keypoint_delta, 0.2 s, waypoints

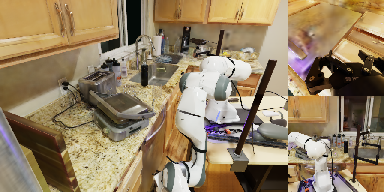R 37 841 542, -36 66 66, -32 58 -75, 83. Camera 639, 0 48 88, 100 0 0

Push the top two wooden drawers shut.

R443498518485490502483494494
